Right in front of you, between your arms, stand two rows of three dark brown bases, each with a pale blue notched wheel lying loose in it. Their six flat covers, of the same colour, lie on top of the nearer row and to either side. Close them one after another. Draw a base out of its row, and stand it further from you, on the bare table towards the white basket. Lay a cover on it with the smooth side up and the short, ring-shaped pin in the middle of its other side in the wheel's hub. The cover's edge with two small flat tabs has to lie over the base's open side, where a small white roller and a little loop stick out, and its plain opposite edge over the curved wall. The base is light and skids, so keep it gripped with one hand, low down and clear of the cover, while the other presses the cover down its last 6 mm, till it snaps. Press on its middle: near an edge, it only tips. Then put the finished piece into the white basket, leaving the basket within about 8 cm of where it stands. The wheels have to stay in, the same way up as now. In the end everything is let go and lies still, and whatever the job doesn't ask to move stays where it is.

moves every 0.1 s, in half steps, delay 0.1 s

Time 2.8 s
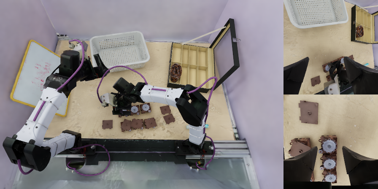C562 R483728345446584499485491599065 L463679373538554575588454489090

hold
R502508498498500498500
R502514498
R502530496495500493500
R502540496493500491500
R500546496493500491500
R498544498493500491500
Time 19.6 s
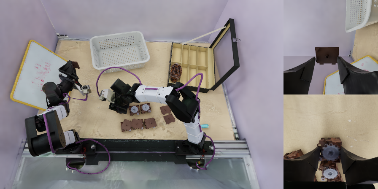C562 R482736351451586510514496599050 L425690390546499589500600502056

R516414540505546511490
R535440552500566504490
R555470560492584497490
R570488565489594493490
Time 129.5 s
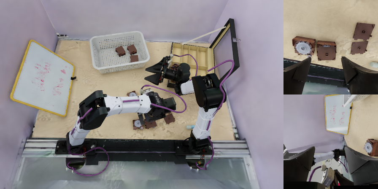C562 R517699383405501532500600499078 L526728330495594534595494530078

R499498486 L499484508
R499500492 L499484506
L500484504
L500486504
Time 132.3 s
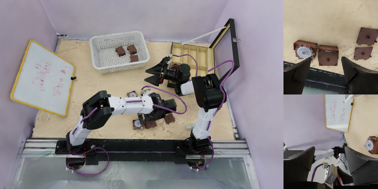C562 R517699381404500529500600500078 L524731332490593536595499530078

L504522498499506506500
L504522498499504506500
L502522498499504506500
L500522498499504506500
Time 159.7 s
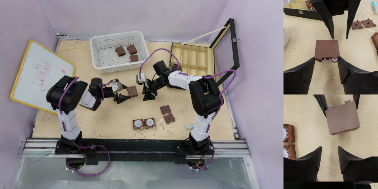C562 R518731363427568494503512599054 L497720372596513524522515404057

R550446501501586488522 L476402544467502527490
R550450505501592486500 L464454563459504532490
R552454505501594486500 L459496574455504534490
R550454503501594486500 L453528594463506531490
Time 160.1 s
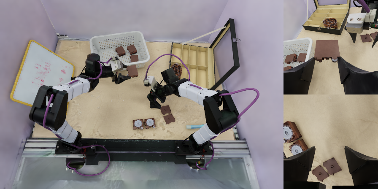C562 R529730357439578514540514591076 L496697387595518526522523405057

R552456501499594486500 L451546610469508529490
R557460495498594484500 L452554618476510524490
R564468486496596483500 L456546622480510520490
R560482484496588483500 L462560607476510516490
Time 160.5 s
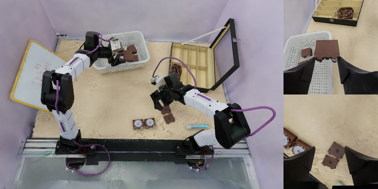C562 R541728353465587535580508560076 L488696416591533527519526405057

R556492481495582485500 L467576591473510513490
R539502492499566490500 L472616558461510508490
R526506497503552494500 L479646532451508505490
R507504507508532501500 L484660500446506501490
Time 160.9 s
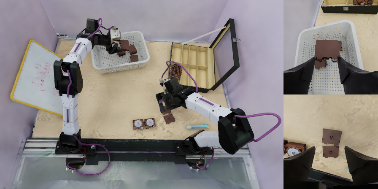C562 R550732347488592536596501529076 L484706435588540524514526405057

R492502515511518507500 L489656487448504499490
R484492523513508509500 L495630473454502496490
R475482530515504511500 L499604472464502495490
R470474535519502514500 L499574472473502491490
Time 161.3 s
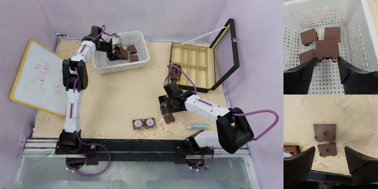C562 R553736345494594534598498521076 L482728436587547517513512401057

R468470537519500514500 L498558476477500492490
R468470537519500514500 L498550476479500492490
R470470535519500514500 L499548474477500492490
R471472533517500512500 L499544472477500492490
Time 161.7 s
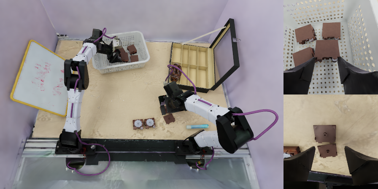C562 R552735346494593536598499520076 L483731437587547517512512402057

R475474528515498511500 L499540470475500492490
R482478520511498507500 L499534470477500492490
R489482515508500505500 L499534470477500492490
R493490507 L499534470477500492490
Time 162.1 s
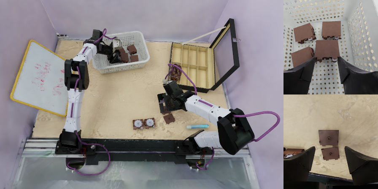C562 R550733349490590542598502521076 L483732437587547517512512402057

R498496502 L497532470475500492490
L499528474477500492490
R502502496 L498520478480498494490
R502502496 L500510484486498497490
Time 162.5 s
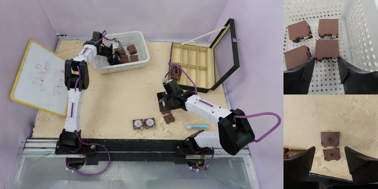C562 R549732350489590543598502521076 L482735435588545513512506401057

R502502496 L501508486490498499490
R502502496 L501506492494498501490
R502502496 L501504494
R504502498
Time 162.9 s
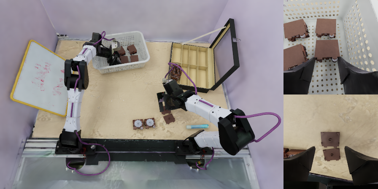C562 R549732350489590542598502521076 L482736433590543512512501401057

R504502498
R504502498
R504502498
R502502498 L496502504
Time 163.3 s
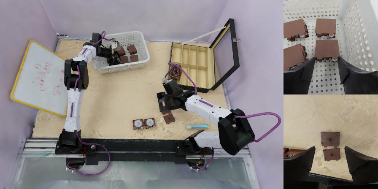C562 R549732349489590542598502521076 L483736433590543512512501401057

R502502498 L496500504
R502502498 L496502504
L496502504
L496500504
L496500502
L496500502
hold
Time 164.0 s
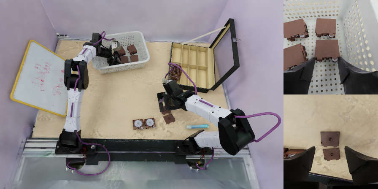C562 R549732349489590542598502521076 L482736433589543512513501401057

hold
hold
hold
hold
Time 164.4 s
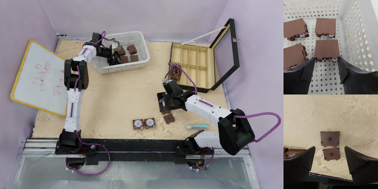C562 R549732349489590542598502521076 L482736433589544512513501401057

R500508500498500500500
R498514500496500500500
R496526500492500497500
R496534502492502495500
R493536505492502497500
R491532509496502498500
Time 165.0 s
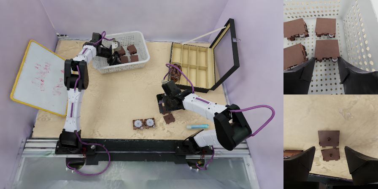C562 R550738348494593535598499521076 L482736433589544512513501401057

R489524513498500500500
R489516515
R487506513
R489500513506500505500
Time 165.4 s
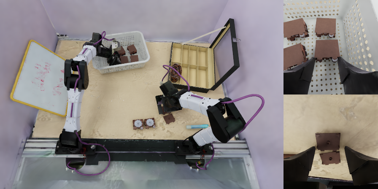C562 R550741348496595532598498521076 L482736433589544512513501401057

R489498511506500505500
R491498509504500504500
R491498507
R491498507
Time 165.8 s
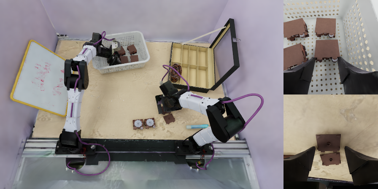C562 R550741348495594533598498520076 L482736433589544512513501401057

R493498505504500504460 L502500500500500500514
R493498505502500502460 L502500500500500500511
R496500502502500502460 L500494502502500500511
R498500500500500502460 L506476503503502494500
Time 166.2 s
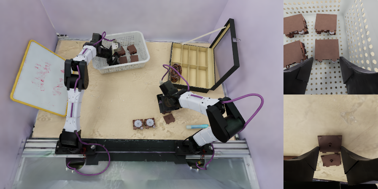C562 R549741349494594534598499520056 L481739433587548513515501401068

R498492502502500502460 L510446505509504491500
R498482502504500504460 L514420505513504489500
R495458510511500507490 L513374507519506488500
R492436517519498510490 L513328507527506487500
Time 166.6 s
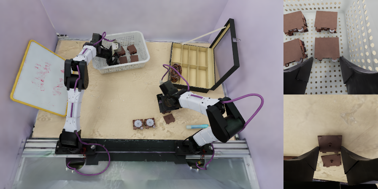C562 R549740350493593536598499520056 L480737433586549514515502401068

R493420527530488505490 L514300497531506487500
R497418534538480498490 L519286488533506487500
R504428541546466480490 L527316454527506493508
R510434547555454467490 L534362421516506498508
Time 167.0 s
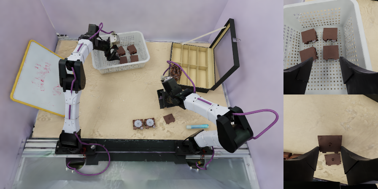C562 R546728355487585551596499526056 L480711433586546521515516403069

R510434559564448460490 L548434374504506504507
R512432565570444457490 L560476355499504508500
R514434566575444455490 L563500343497502512500
R512432567577442453490 L563498351501500512500
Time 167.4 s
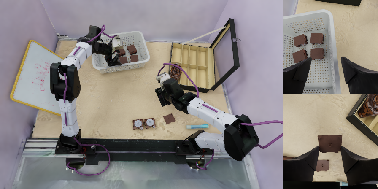C562 R547720362484572568587478544056 L485708411583553517511514402076

R507428571579442453490 L560492359503496512500
R501422574581442456490 L558494361501494512500
R501420576583442456490 L560500359499492512500
R497418574582440458490 L560504359497492512500
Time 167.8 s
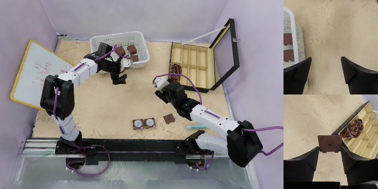C562 R548713370476551583565445552056 L492712383575565513507512401076

R489420571584436460490 L560510357495490512500
R481420569584432460490 L560512357493488511500
R476432562584430460490 L560512355493486511500
R471434555586428460490 L560514355491484511500
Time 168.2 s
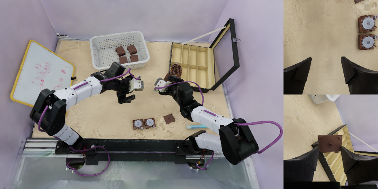C562 R551707383461528588537417542056 L500718353565576509503510401076

R465440549588426460490 L559520367491484509500
R462442545590424460490 L556528379489482507500
R452434538583432468490 L547534410490480503500
R442418537577440473490 L543536434492480499500
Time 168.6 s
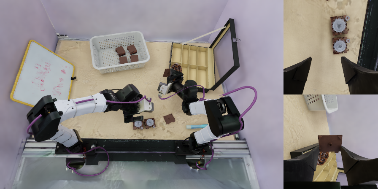C562 R551709392443515580514405528056 L504723332557582508502508400076

R439408530566456484490 L537532467493482493500
R446422519549468489490 L535528487493486491500
R467456505529482493490 L534514497493488487500
R476478496517488496490 L536500499495492485500
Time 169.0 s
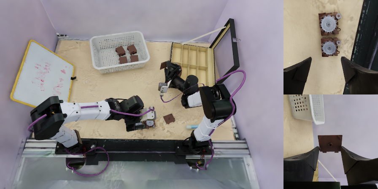C562 R545700399429500570503400503056 L505729326552585510508507401076

R483486492510490497490 L536494497495496485500
R487490493508492497490 L535492495495498485500
R491490493506494497490 L533492493493498487500
R490490495506494499490 L533494493493498487500
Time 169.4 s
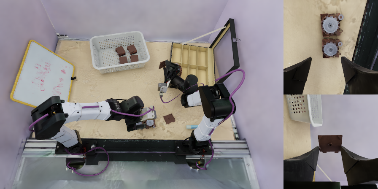C562 R544699399428499569502400501056 L506729327553584512509508401076

R492490495506496499490 L529494493493500489500
R494492497 L523494492495500491500
R496494498 L517492494495502493500
L513490495496502496500
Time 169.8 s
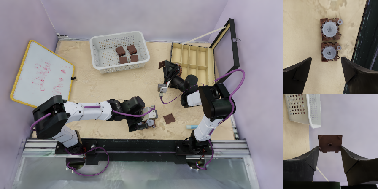C562 R543698398426498567501400499056 L508730326556582511511506401076

L508492499
L506494503
L504494502
L502494504
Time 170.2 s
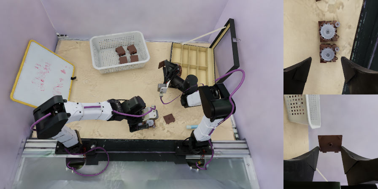C562 R543698398426498567501400498056 L509729326557582509510504401076

L500498502
L498498502
L496502502
L494502501
